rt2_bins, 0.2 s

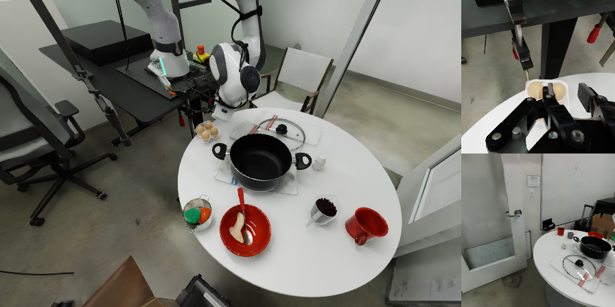R 302 -79 161, -69 20 -70, 27 96 1, 34. Camera 775 -556 631, -40 53 -75, 79 61 1

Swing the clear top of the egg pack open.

0 128 128 128 128 128 128 150
